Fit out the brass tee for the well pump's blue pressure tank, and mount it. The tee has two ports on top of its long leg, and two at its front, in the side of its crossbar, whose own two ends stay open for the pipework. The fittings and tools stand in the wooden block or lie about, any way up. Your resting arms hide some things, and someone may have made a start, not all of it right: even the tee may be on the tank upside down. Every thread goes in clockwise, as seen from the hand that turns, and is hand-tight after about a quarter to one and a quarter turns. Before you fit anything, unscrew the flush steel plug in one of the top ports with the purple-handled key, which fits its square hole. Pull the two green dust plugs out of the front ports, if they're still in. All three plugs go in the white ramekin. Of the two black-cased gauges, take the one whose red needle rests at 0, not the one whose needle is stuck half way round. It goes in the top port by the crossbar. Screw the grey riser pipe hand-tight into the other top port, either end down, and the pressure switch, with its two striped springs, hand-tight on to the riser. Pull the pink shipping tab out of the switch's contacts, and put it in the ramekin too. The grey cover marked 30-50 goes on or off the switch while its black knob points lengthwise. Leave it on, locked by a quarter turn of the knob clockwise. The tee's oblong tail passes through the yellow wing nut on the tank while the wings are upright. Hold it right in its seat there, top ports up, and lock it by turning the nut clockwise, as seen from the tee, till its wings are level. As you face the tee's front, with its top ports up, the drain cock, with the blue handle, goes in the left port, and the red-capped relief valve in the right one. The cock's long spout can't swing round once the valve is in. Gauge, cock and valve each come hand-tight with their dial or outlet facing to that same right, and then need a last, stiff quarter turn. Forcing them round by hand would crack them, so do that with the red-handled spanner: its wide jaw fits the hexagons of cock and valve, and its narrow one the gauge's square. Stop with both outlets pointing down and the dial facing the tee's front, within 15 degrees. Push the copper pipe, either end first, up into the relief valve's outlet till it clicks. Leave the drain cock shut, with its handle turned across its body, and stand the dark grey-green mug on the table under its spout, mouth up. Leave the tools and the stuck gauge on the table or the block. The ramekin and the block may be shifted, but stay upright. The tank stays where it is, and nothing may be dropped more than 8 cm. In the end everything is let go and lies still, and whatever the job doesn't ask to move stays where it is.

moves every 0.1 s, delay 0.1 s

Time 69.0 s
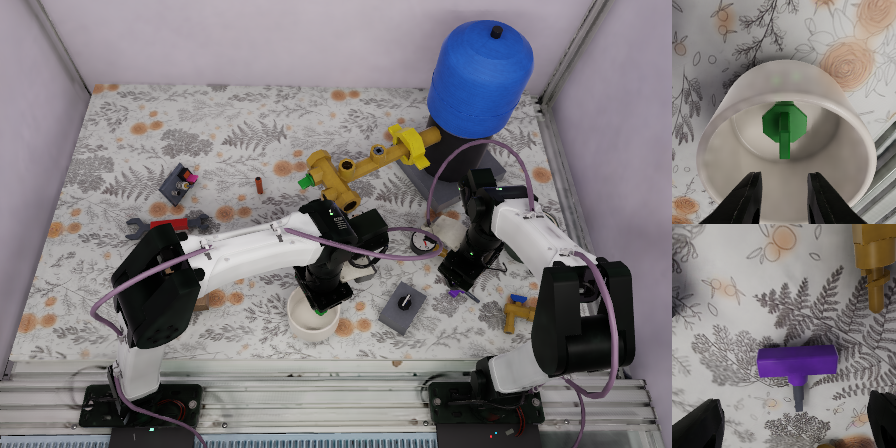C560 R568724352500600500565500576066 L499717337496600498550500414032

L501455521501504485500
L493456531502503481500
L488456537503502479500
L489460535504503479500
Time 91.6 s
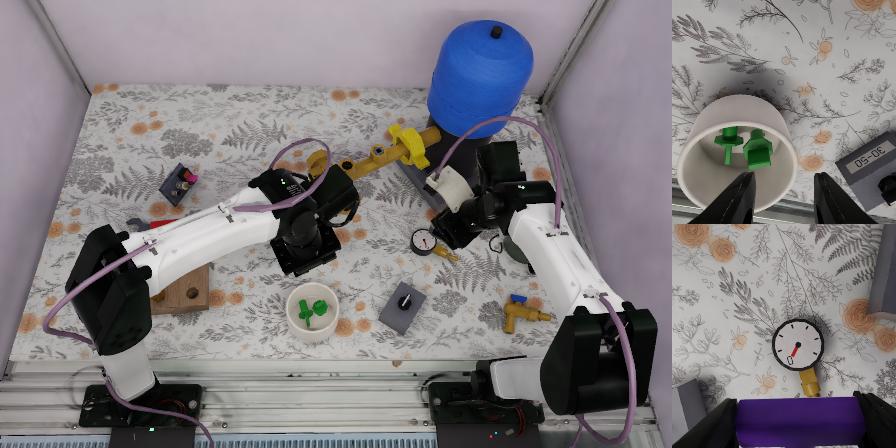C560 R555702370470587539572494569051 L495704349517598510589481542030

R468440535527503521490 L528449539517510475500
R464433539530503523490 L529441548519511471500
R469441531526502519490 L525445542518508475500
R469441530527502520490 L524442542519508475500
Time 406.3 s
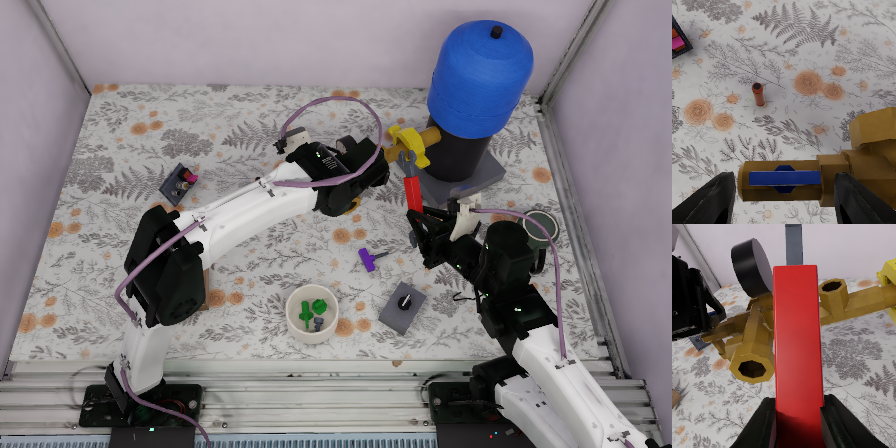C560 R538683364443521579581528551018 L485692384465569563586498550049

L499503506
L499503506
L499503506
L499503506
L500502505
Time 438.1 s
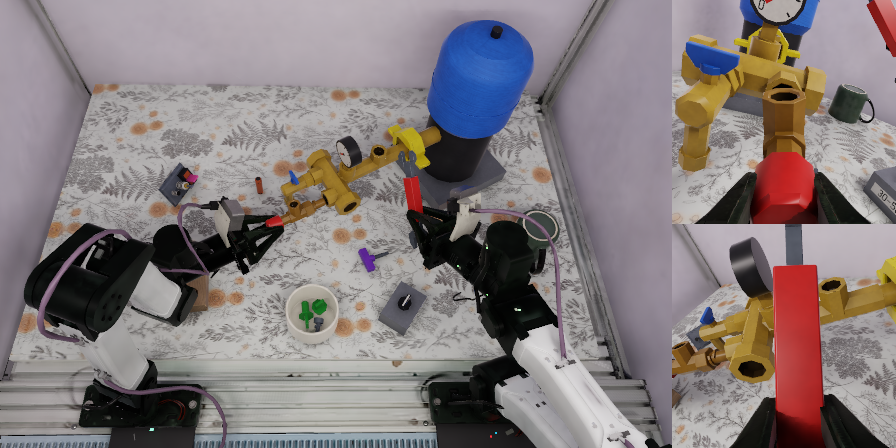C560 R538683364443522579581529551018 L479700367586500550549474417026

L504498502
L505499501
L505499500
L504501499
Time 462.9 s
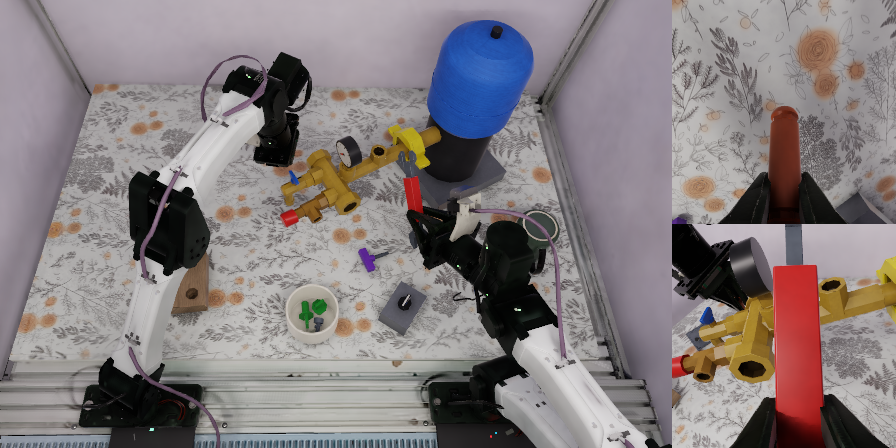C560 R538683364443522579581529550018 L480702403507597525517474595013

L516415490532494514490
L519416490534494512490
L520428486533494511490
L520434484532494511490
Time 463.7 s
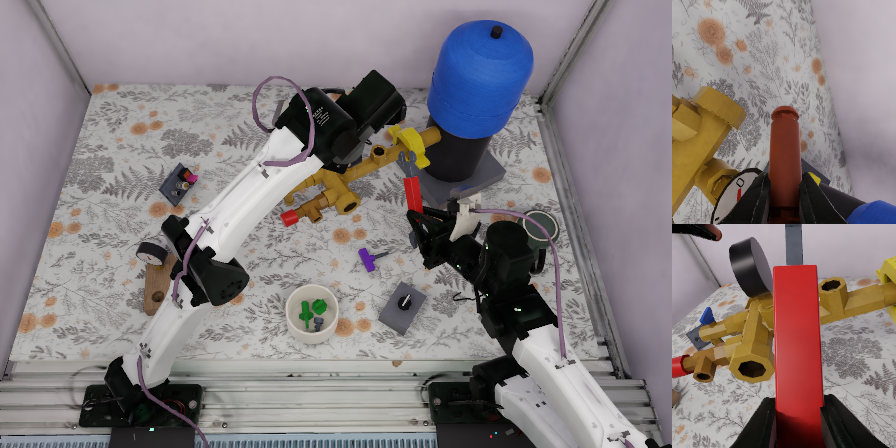C560 R538683364443522579581529550018 L501668392490571570528434570013

L520431474537494501490
L519427470539493497490
L512442466535494497490
L504454462530495496490
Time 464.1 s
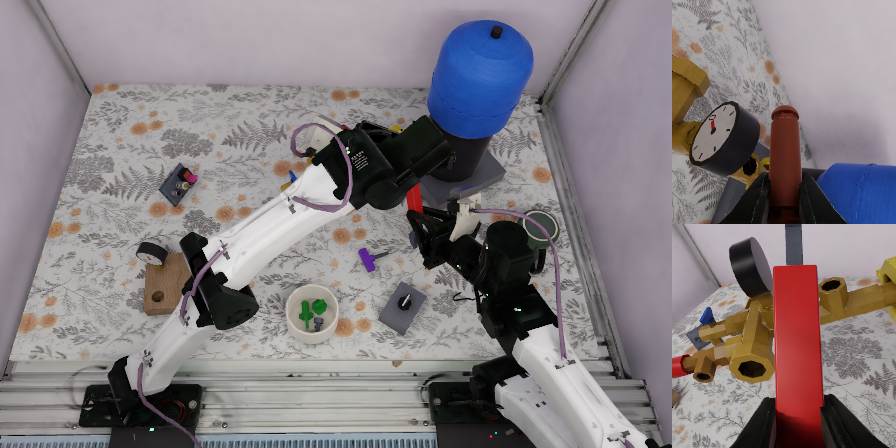C560 R538683364443522579581529550018 L513661382486550586537422551013

L496457471525495493490
L491468477522496492490
L488483480518496494490
L486499477515497498490
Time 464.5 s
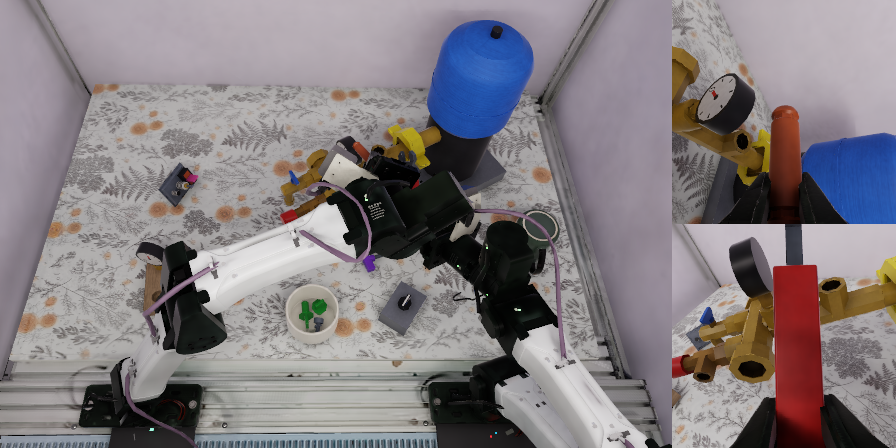C560 R538683364443522579581529550018 L516660372487535593541417537013

L486502479514498496490
L489505479513499494490
L487508481513499492490
L489494489512498491490
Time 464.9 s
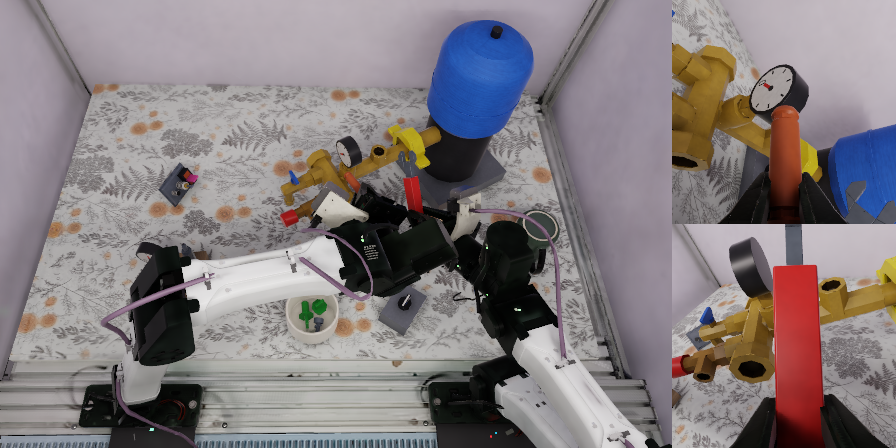C560 R538683364443522579581529550018 L514672365487530594546418533013

L489496491511498491490
L491499491510499491490
L488509489509499493490
L490501491508499494490
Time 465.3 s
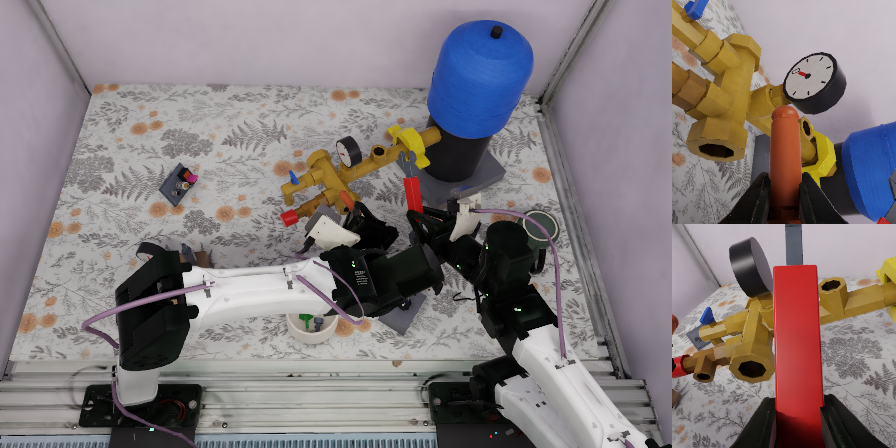C560 R538683364443522579581529550018 L512681362489528596545416529013

L491502493507500494490
L490505494507500495490
L487512493506501497490
L490506494506501498490
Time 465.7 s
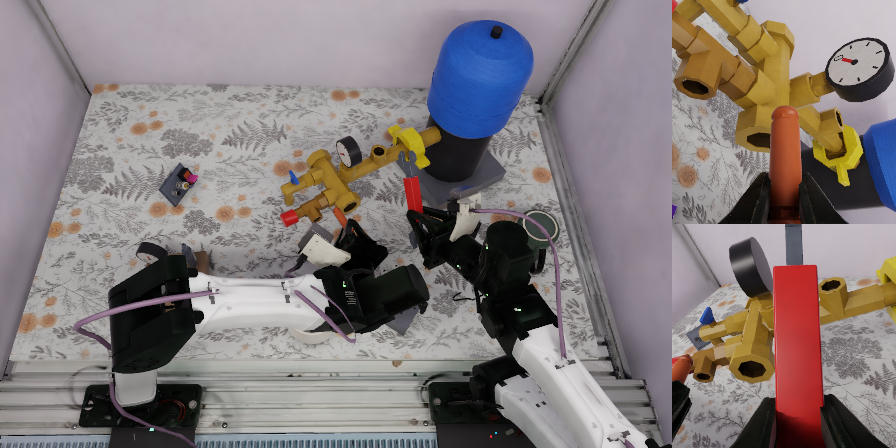C560 R538683364443522579581529550018 L509691359491527596547416528013

L492501496505501497490
L493496498505500496490
L492496499505500496490
L492495499504500497490
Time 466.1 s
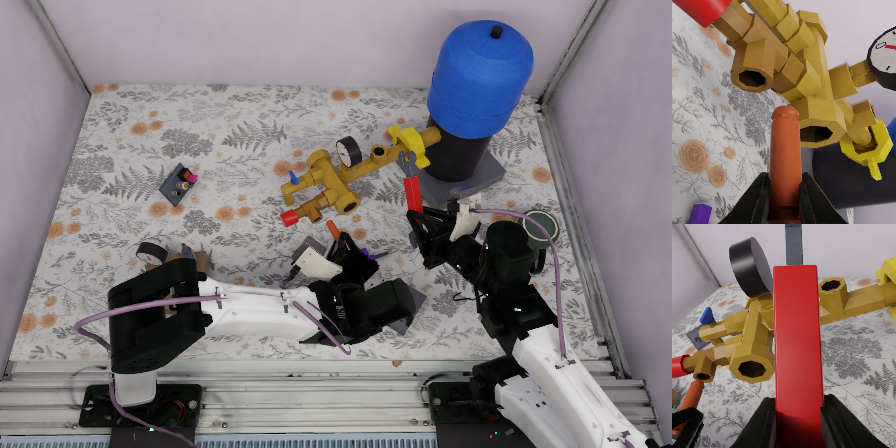C560 R538683364443522579581529550018 L507699358492527596550418527013

L493494499504500497490
L495489500504500496490
L495489500504500496490
L494489501503500497490
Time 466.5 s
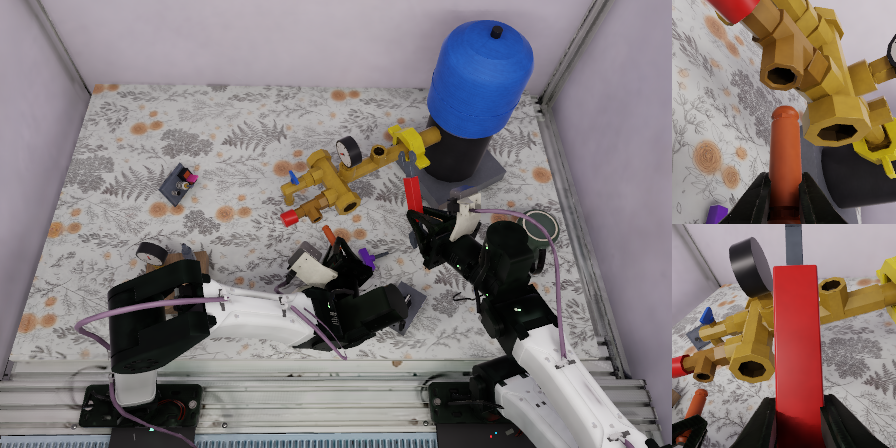C560 R538683364443522579581529550018 L505703358493526596551418526013

L493489501503500497490
L493490501503500498490
L493489501503500498490
L496487501503500497490
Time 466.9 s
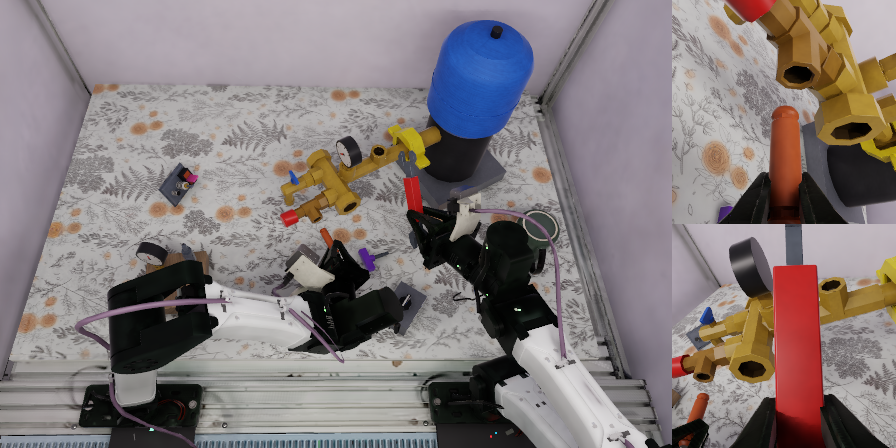C560 R538683364443522579581529550018 L504705357493526596553419525013

L497484501503500496490
L498483501503500496490
L497483501502499496490
L497483500502499496490
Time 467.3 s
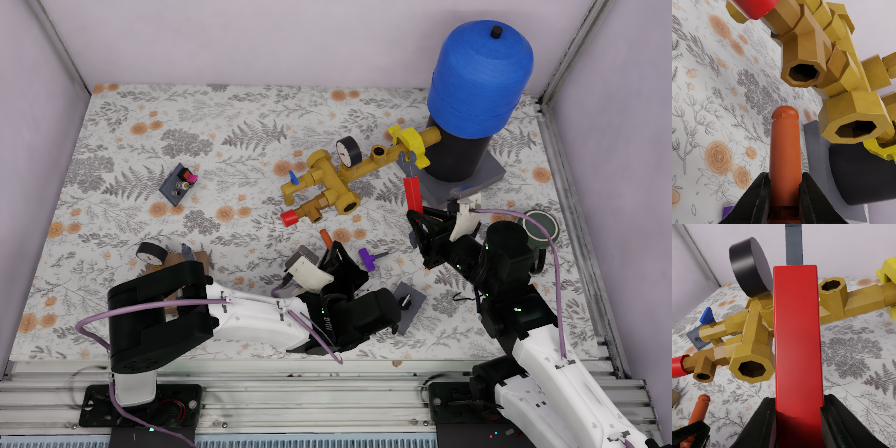C560 R538683364443522579581529550018 L504706357494525597553419525013

L497483501502499496490
L497484501502499496490
L497489501502499497490
L498496501
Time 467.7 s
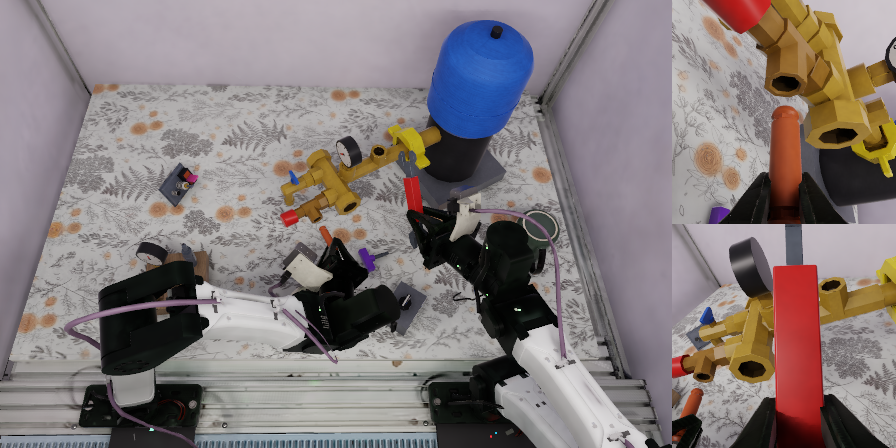C560 R538683364443522579581529550018 L504702357495525597550417524013

L498501501
L498502501
L498503501
L498502501
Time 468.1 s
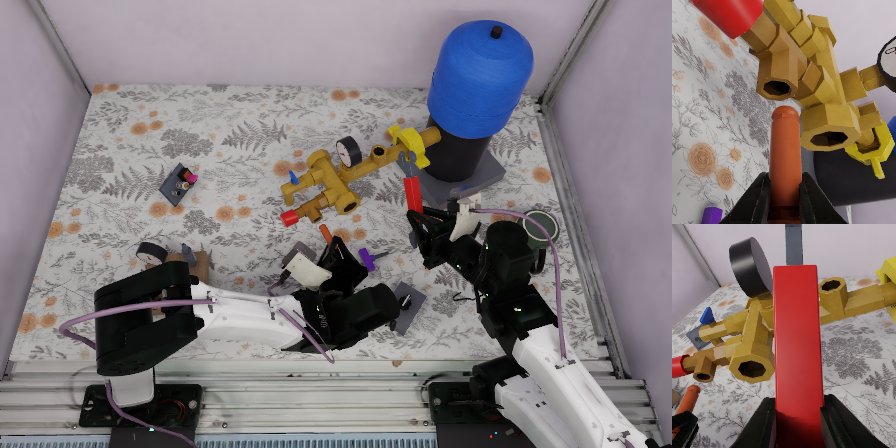C560 R538683364443522579581529550018 L504701357495524597549416524013

L498502501
L498502501
L499501500
hold
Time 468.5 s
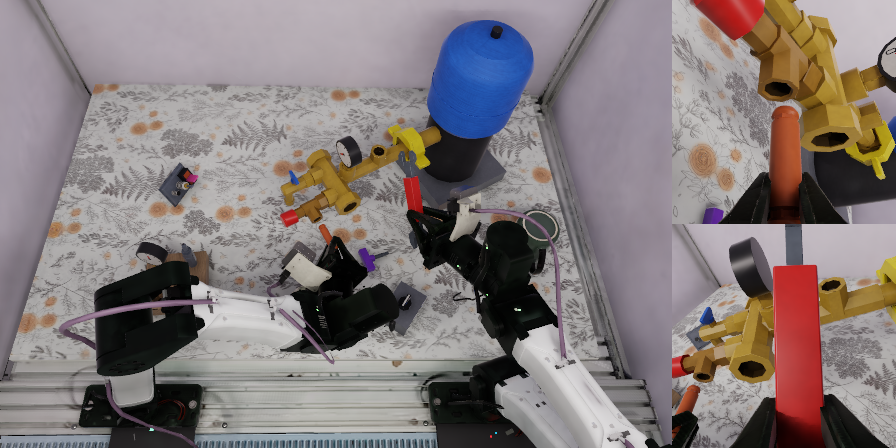C560 R538683364443522579581529550018 L503701357495524597549416523013

hold
hold
L500502500
L502500502501500499490
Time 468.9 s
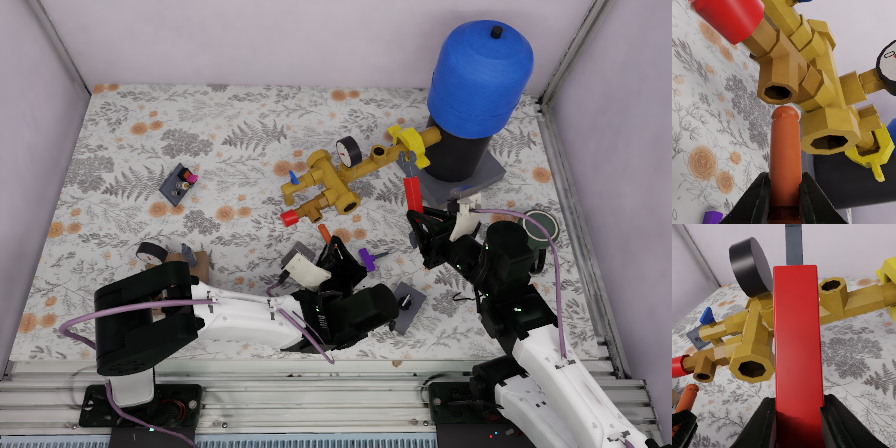C560 R538683364443522579581529550018 L503701357494523597549416523013

L504499503503499498490
L504500504504499498490
L503502504505499499490
L501505504504499500490
L500505505504499500490
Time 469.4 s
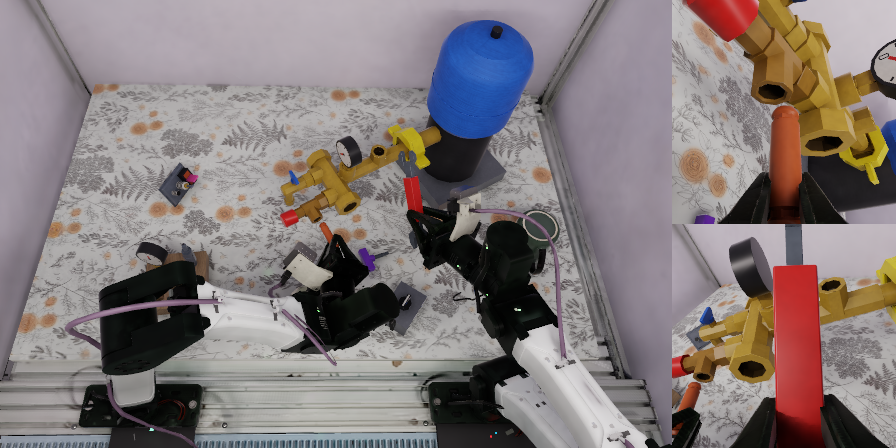C560 R538683364443522579581529550018 L504701358494520598548415521013

L500505505503499500490
L499505505
L498503505
L498502505501500500490
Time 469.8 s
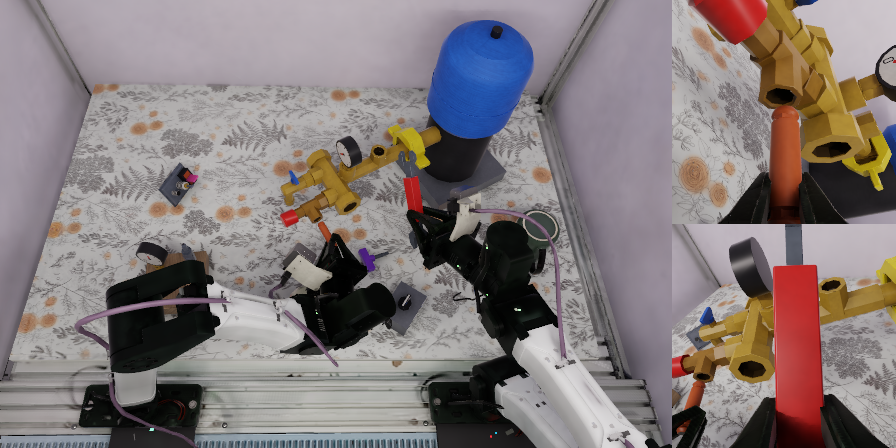C560 R538683364443522579581529550018 L503702360492517598548415519013

L498502504
L499502503
L500502502
L501502501
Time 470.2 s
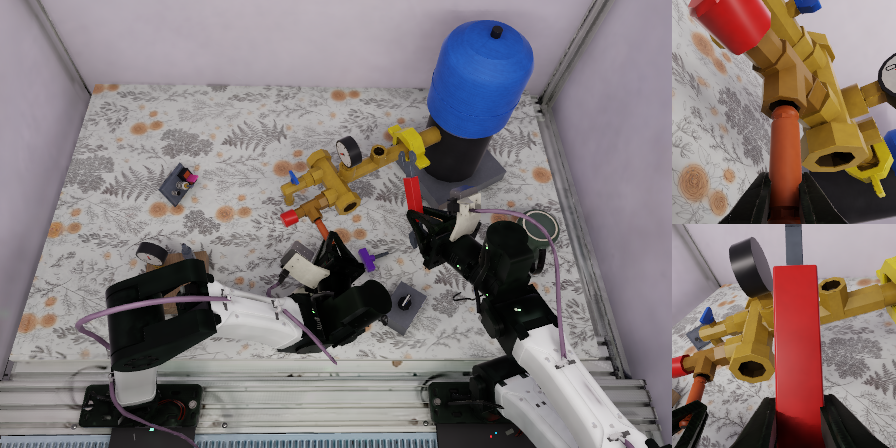C560 R538683364443522579581529550018 L502702361491516598548414519013

L502501500
L502502500
L502502500
L501502500
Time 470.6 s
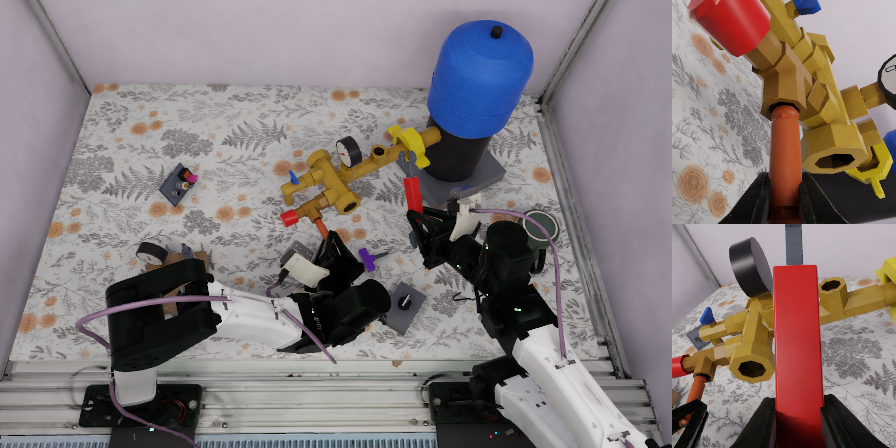C560 R538683364443522579581529550018 L502702361491516598548414518013

L501502500
L501502500
L501502500
L502502500
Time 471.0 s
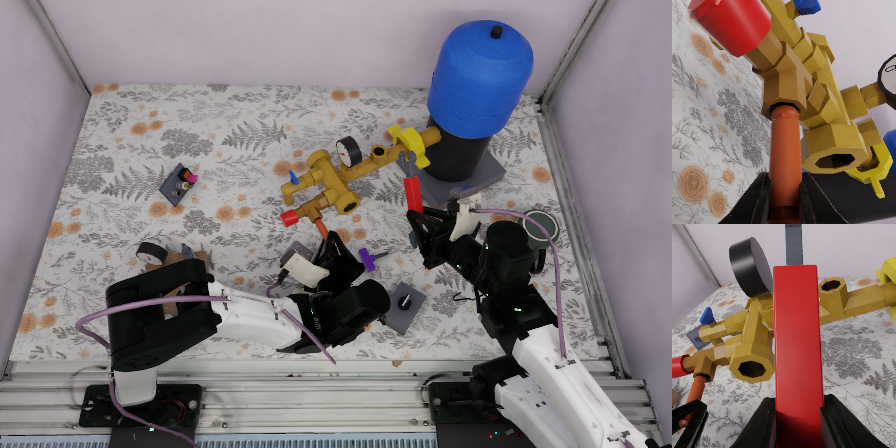C560 R538683364443522579581529550018 L502702361492516598548414518013

L502501500
hold
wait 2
L501500501
L501500501499500499490
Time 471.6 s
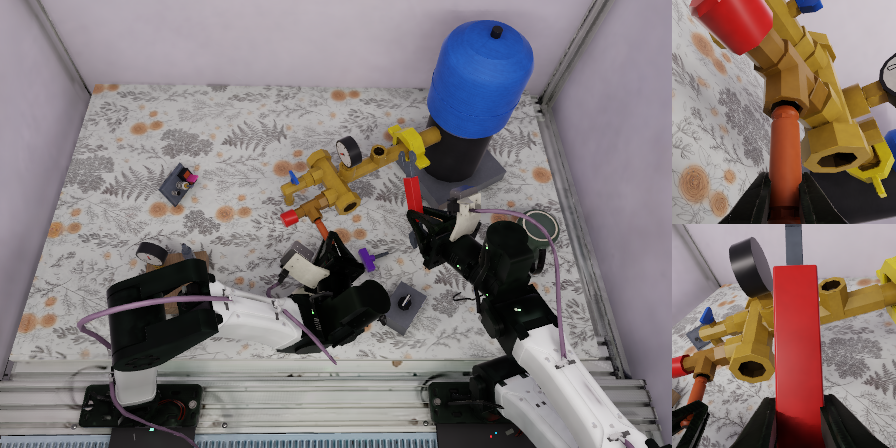C560 R538683364443522579581529550018 L502703361492516598549415518013

L501500502
L501499503
L500498504
L500497505
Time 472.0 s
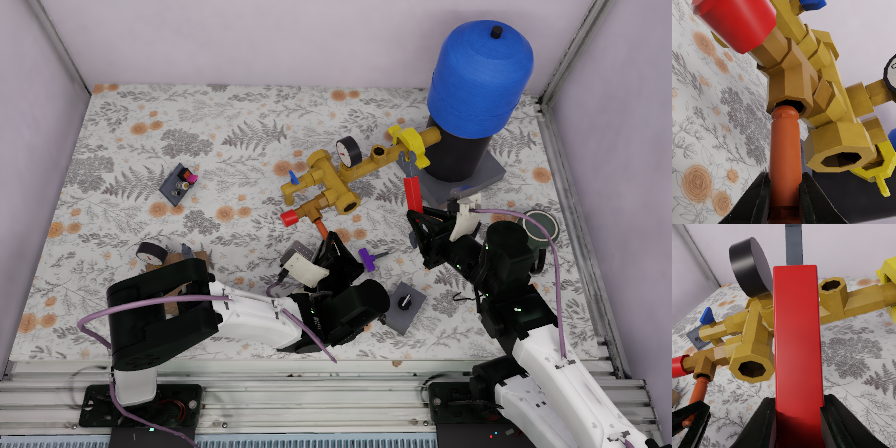C560 R538683364443522579581529550018 L502703361492517598549415519013

L499497504
L499497504
L499497504
L499497503
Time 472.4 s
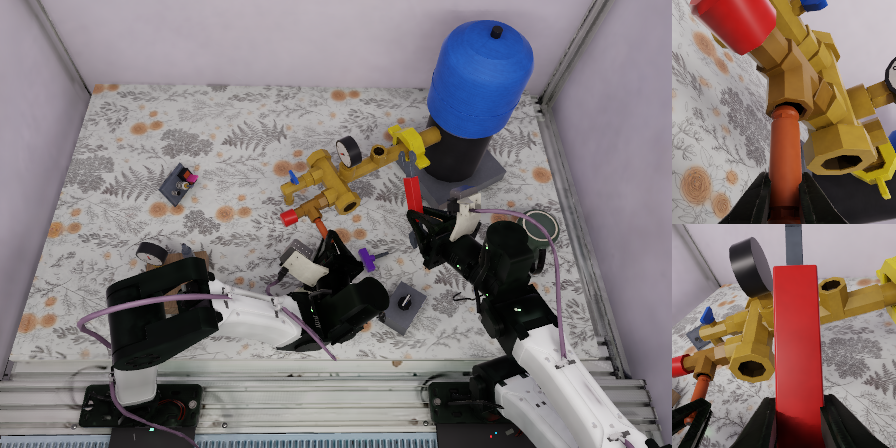C560 R538683364443522579581529550018 L502703362492517598549415519013

L499498503
L498498502
L498498502
L498498502
L499498502
L499498501
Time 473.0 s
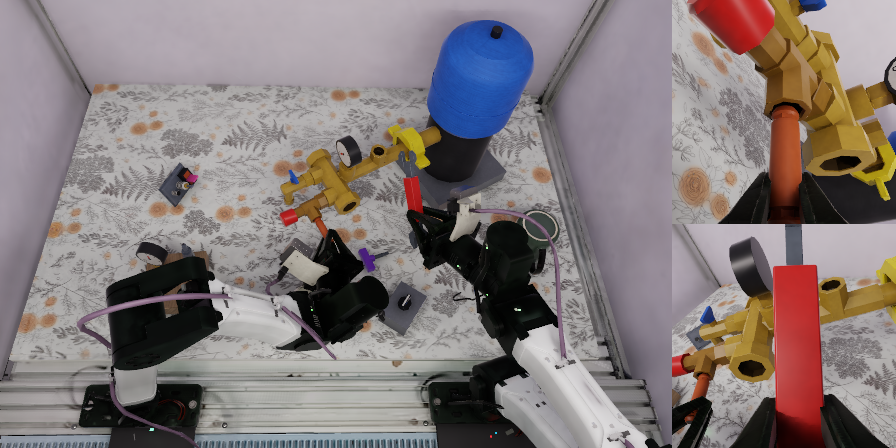C560 R538683364443522579581529550018 L502703362492517598549415519013

L499498501
hold
hold
hold
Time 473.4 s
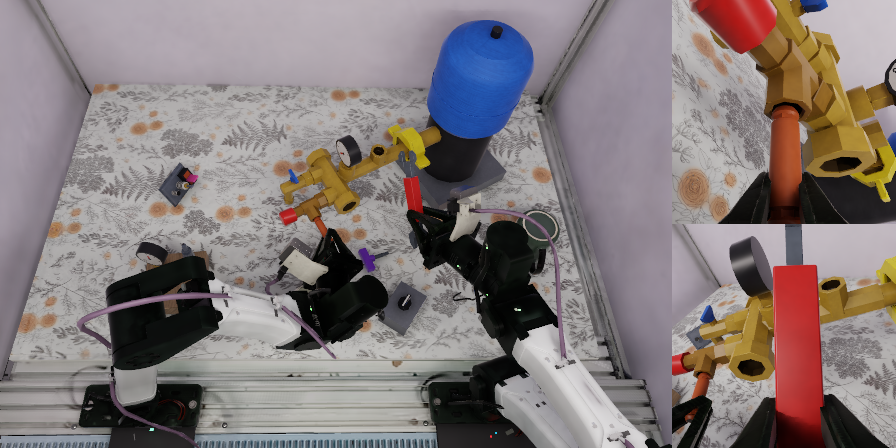C560 R538683364443522579581529550018 L501703362492517598548415519013

hold
L501497500501500500490
L502495499502501500490
L501496499
L500498499502501501490
L500498500
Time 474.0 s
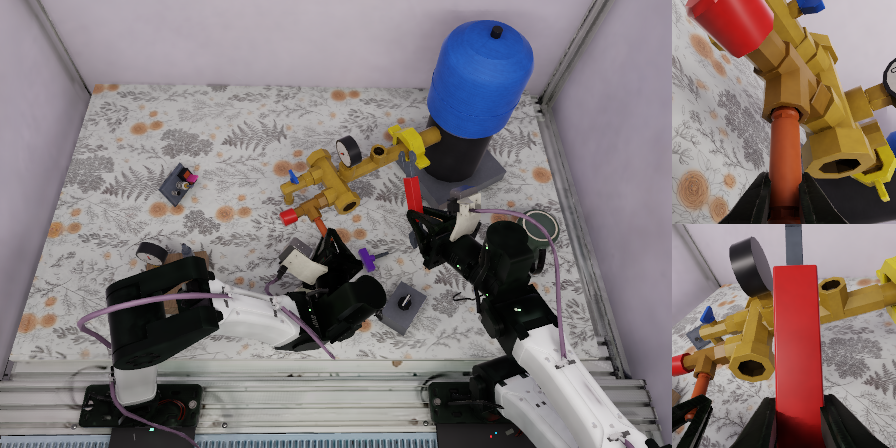C560 R538683364443522579581529550018 L501703363492516598549415518013

L499498501
L500498500
L500498499
L500498498
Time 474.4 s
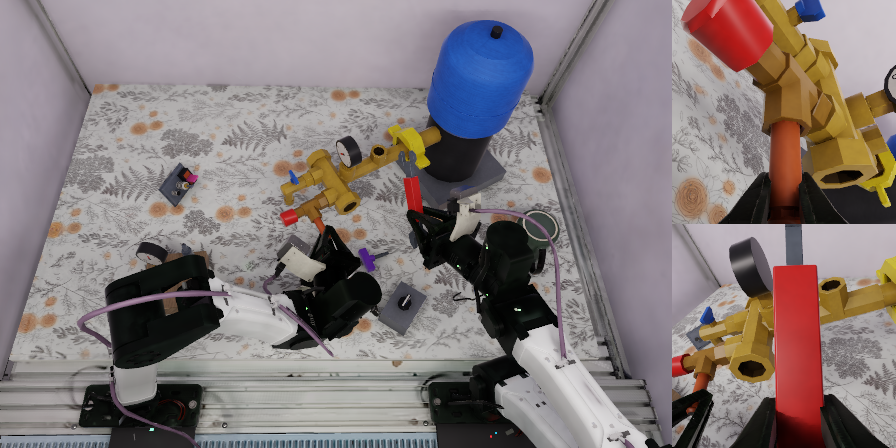C560 R538683364443522579581529550018 L500703364492515598549415517013

L500499499
L500498499
L500498499
L500498498
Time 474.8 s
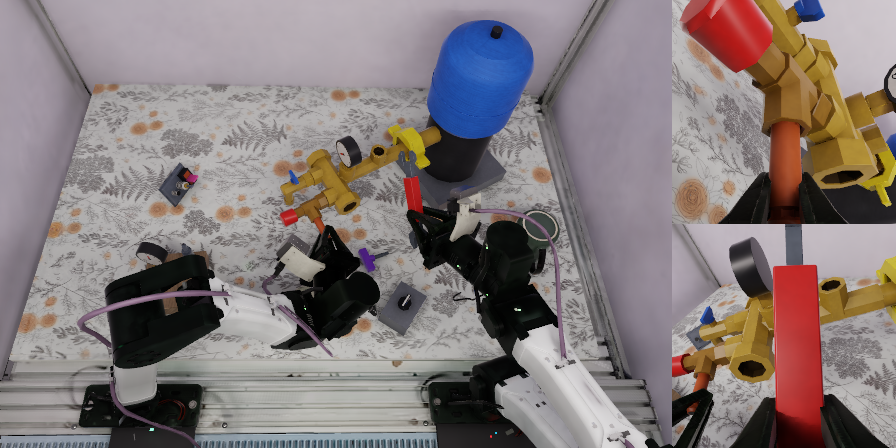C560 R538683364443522579581529550018 L500703364492515599550415517013

L500498498
L500498498
L500498498
L500499498
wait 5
L500498500
L500498502
L499498503
L498498505
L497498507
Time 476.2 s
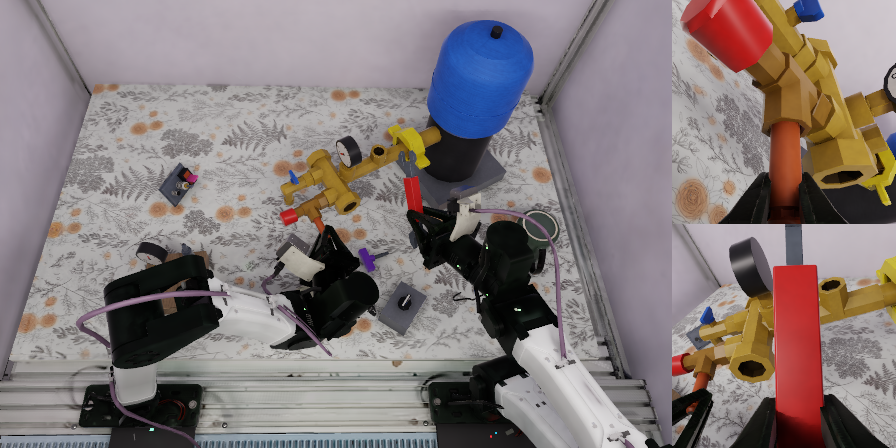C560 R538683364443522579581529550018 L500703364493515599550415517013

L496498508
L495498509
L495499509500498500490
L496499508
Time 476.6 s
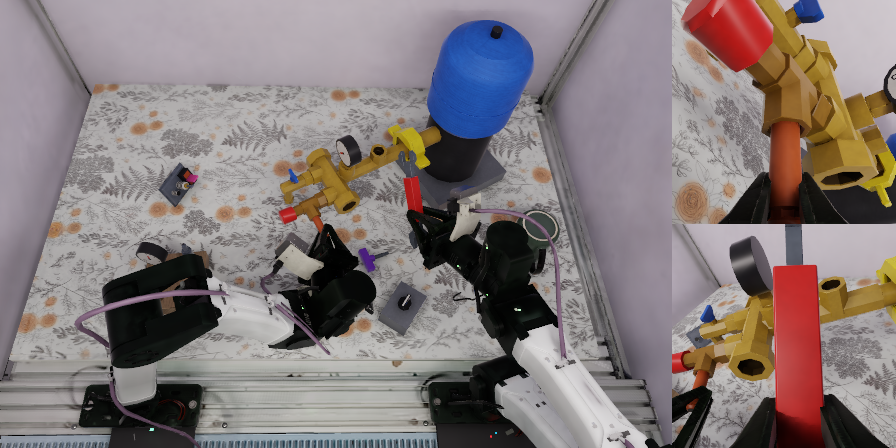C560 R538683364443522579581529550018 L500702365493515599551415517013

L496500507
L496500507
L496499507
L496499507
L496500507
L497500506
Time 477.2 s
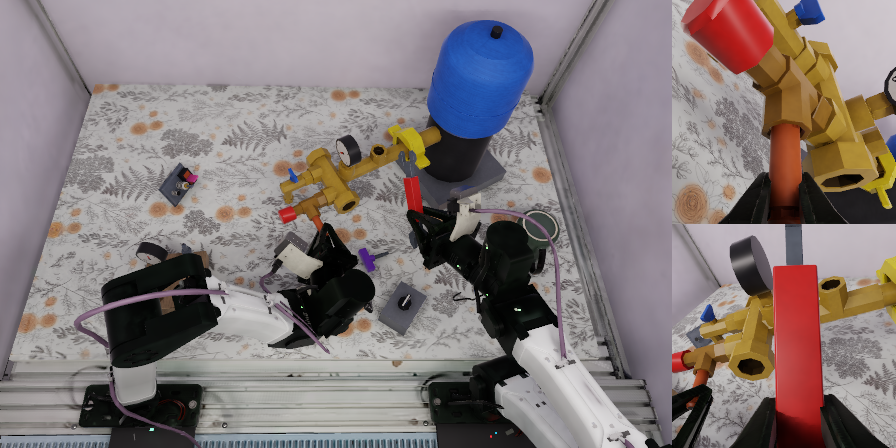C560 R538683364443522579581529550018 L499702365493515599550415517013

L499500503
hold
hold
hold
hold
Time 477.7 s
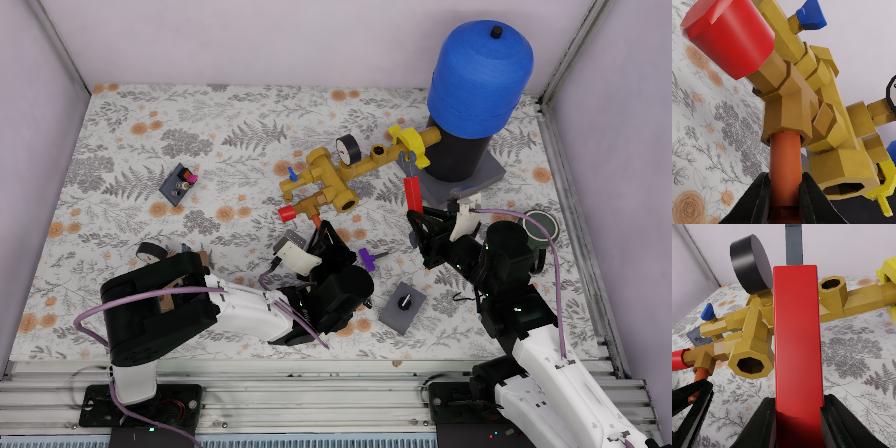C560 R538683364443522579581529550018 L499702366492515599550415517013

hold
hold
L501502498
L503502495
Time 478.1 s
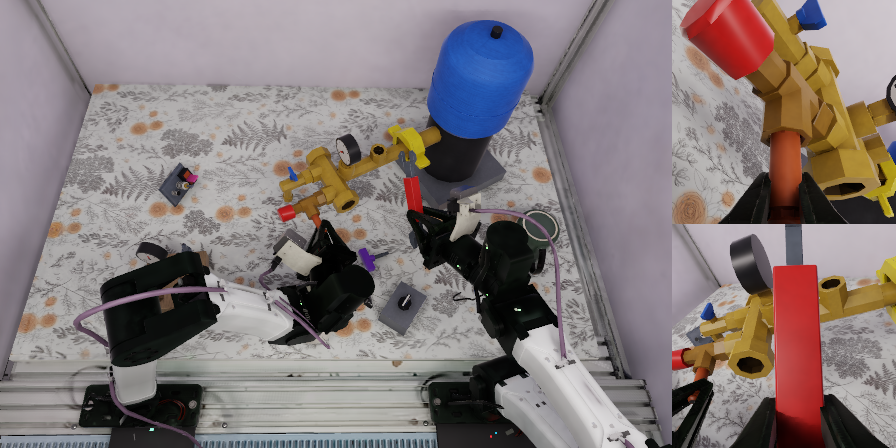C560 R538683364443522579581529550018 L498702366492515598550415517013

L504502494
L505502493500501499490
L505502493
L505502493
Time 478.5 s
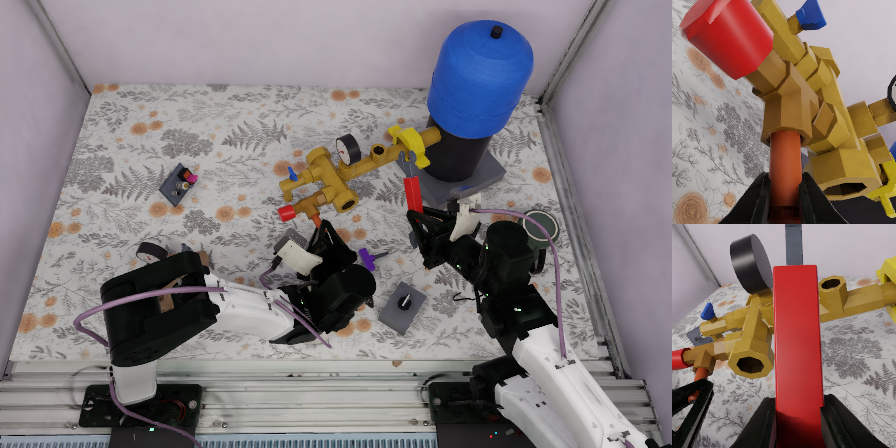C560 R538683364443522579581529550018 L498702366491516598551416518013

L505502493
L505502493
L504502493
L504502495
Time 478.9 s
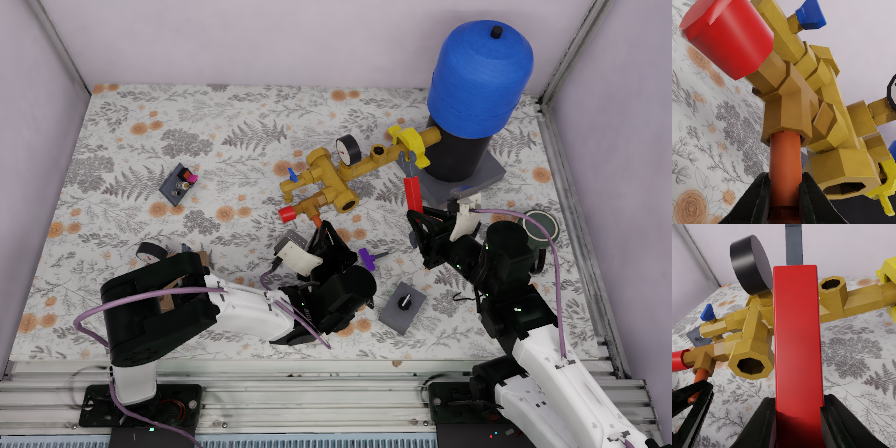C560 R538683364443522579581529550018 L499702366492516598550415518013

L503501496
L501501497
hold
hold
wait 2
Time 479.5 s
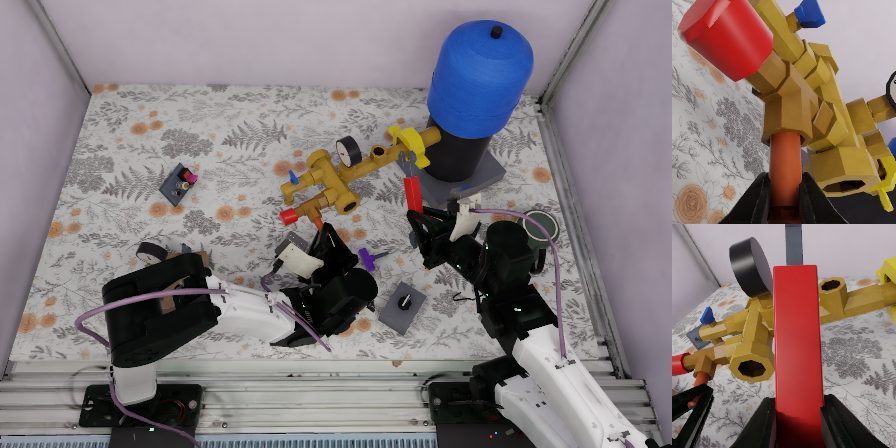C560 R538683364443522579581529550018 L499702365492516598550415518013

L499501498
L500501496
L501501495
L502501494
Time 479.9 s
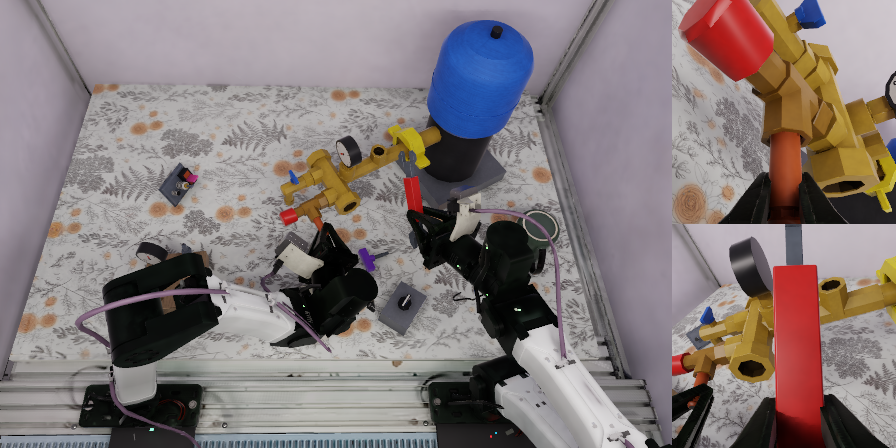C560 R538683364443522579581529550018 L499702365492515598549415517013

L502501494
L501501496
L501501496
L501501496500500503490
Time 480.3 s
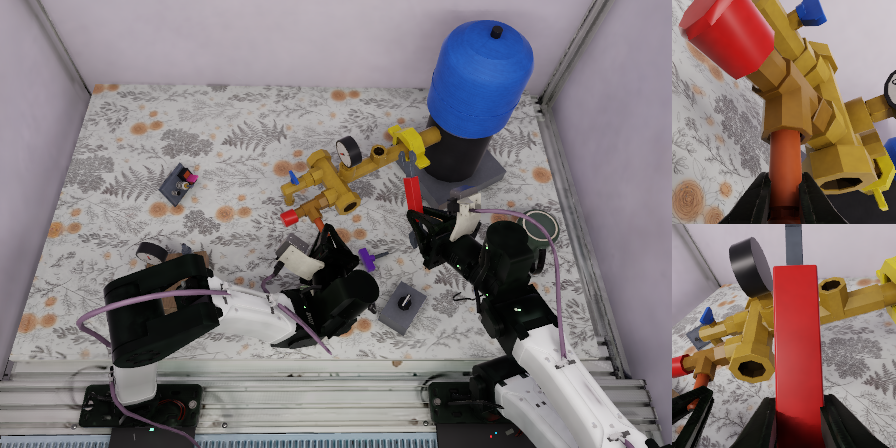C560 R538683364443522579581529550018 L500702365492515598548414517013

L501501496500500503490
L501501496500500503490
L501501496500500503490
L500501497
L499501498
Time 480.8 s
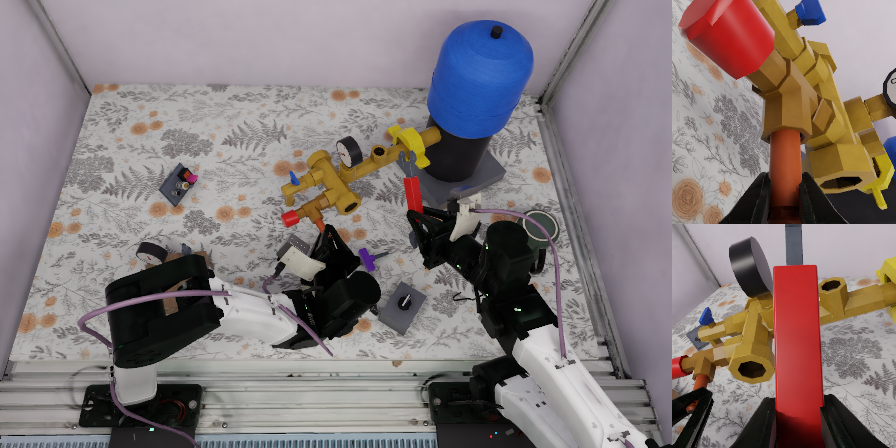C560 R538683364443522579581529550018 L500702364492515599548414517013

L499501498
L499501498
L499501498
L499501499
L499501499
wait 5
R490495500505503500490 L498500501
R480491499511506500490 L497500503
R468493493512504500490 L496500504
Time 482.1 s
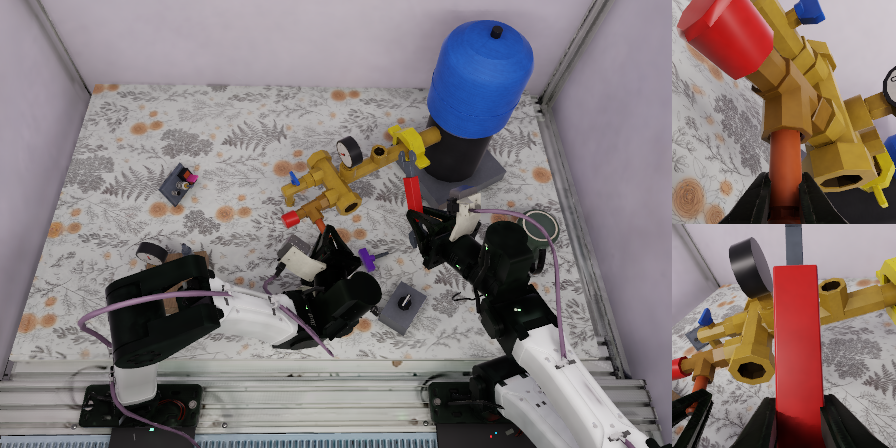C560 R537682363444521580582527551018 L500702364492515599549415517013

R465500489511503501490 L495501504
R470504490509505501490 L495501504
R472505489508505501490 L495501504
R471504486509505501490 L495501504
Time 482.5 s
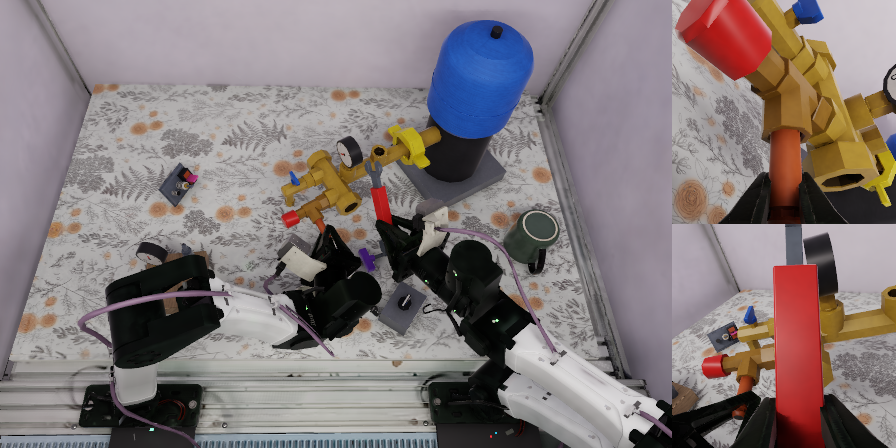C560 R523683358440514578579521557018 L500702364492515599550415517013

R483500492507505502490 L495501504
R495498498506506502490 L495501504
R506495504504507502490 L495500504
R506494502504505502490 L496500503500499499523
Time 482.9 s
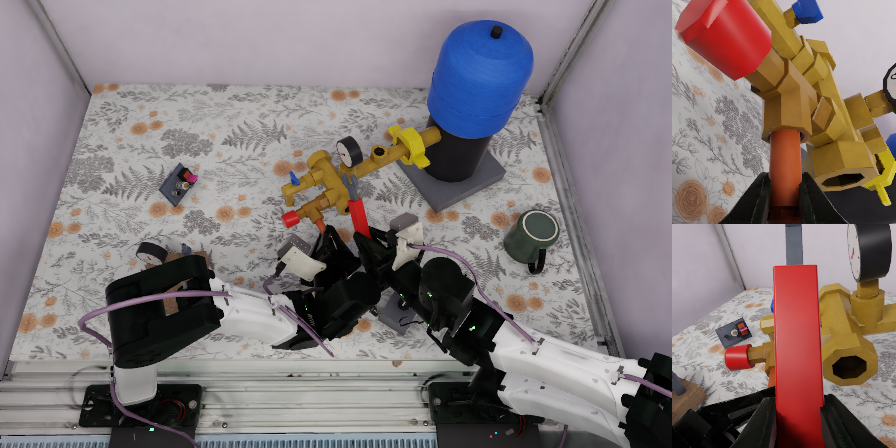C560 R516685355441512580580519557018 L500702364492515599551415517013

R504498500502503501490 L497500502500499499523
R503500499 L498500501500499500521
R502502498 L503498502
R501502498 L504498502499502497500
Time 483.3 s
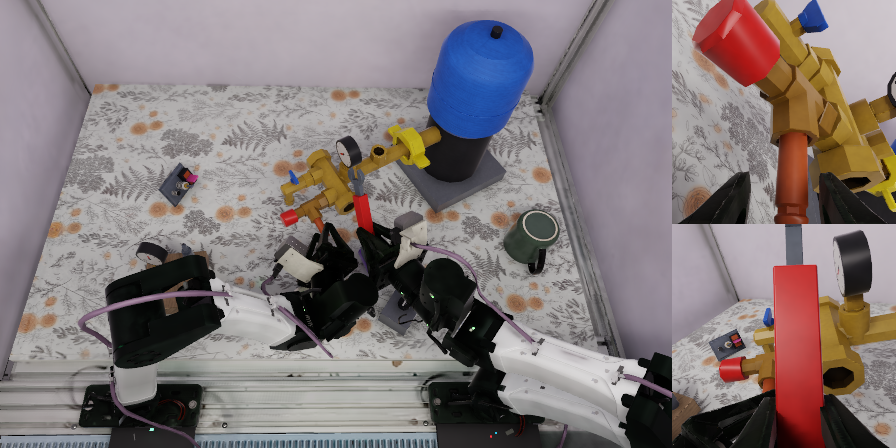C560 R517684355443509582582519555018 L499703364490514598552416517035

R500502499 L505498502499502497500
L505498502499502497500
L503499496499501498500
L502500491499500500500
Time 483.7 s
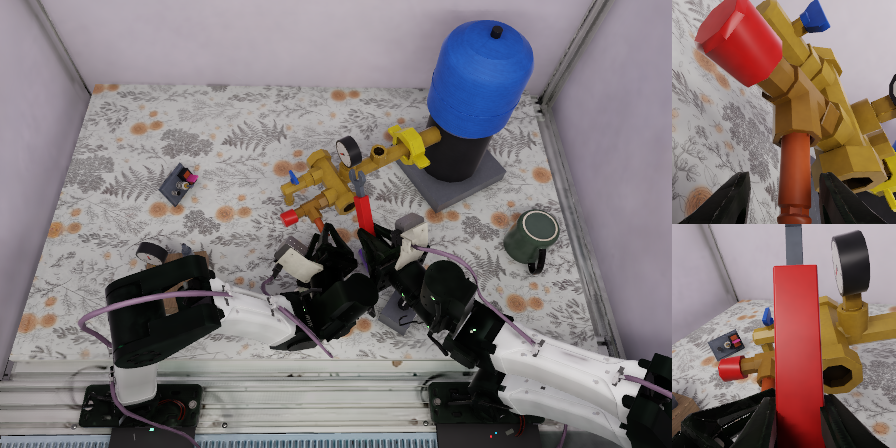C560 R517684355443508582582519554018 L498703364490514598552416518035

L502499485
L503495481
L503492478
L502491477
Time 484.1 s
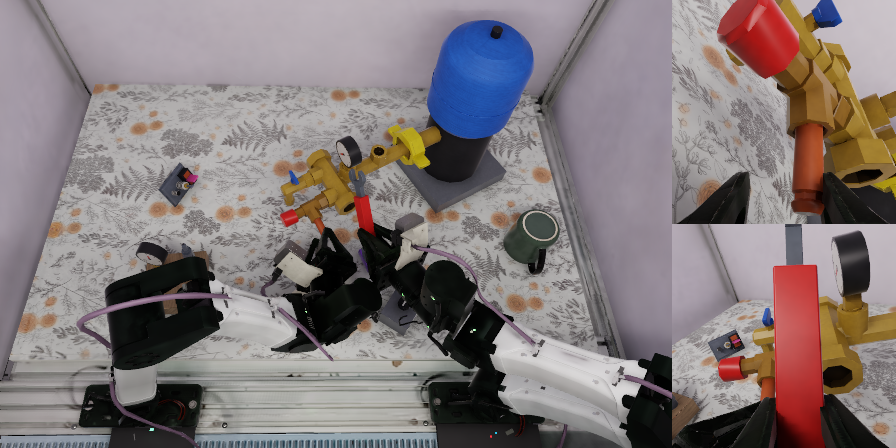C560 R517684355443508582582519554018 L498705361490516598552417519035

L500490480501500499500
L499490482
L496490483500500500500
L494491484499500501500
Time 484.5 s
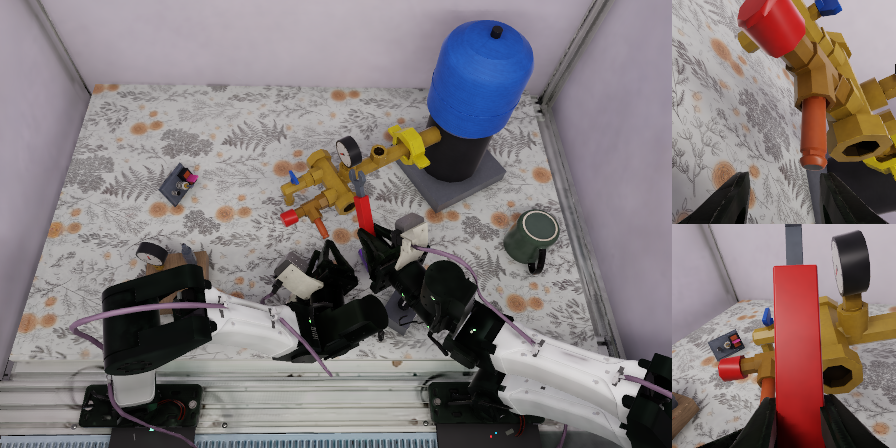C560 R517684355443508582582519554018 L499706356491518598554418520035

L482490487496500502500
L472491490493500503500
L461491495490500503500
L454496498486501504500
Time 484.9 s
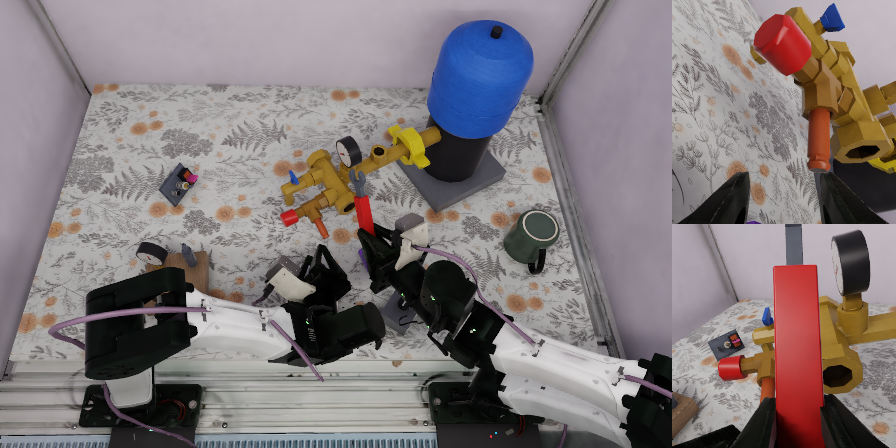C560 R517684355443509582582519554018 L494703352491522597555419523035

L457504500486501506500
L457506507486500506500
L459507512486500506500
L463508512487501506500
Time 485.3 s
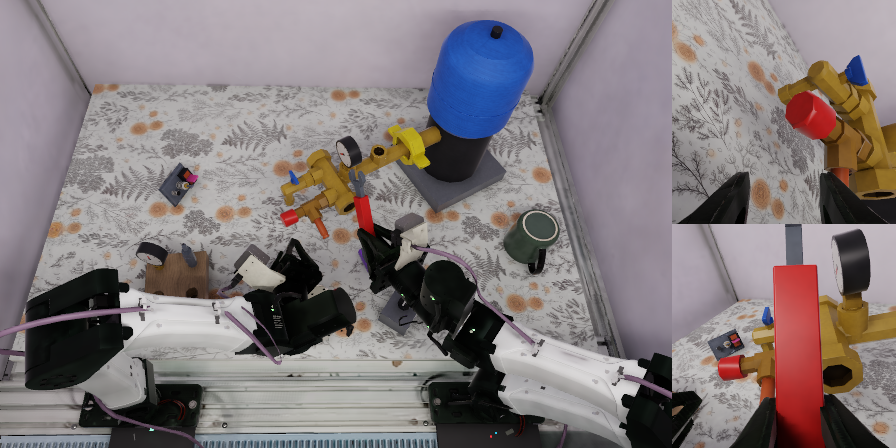C560 R517684355443509582582519554018 L482700354490532594554423533035

L468501518490501505500
L475496521492501503500
L493494515496508504506
L511491507499515503507
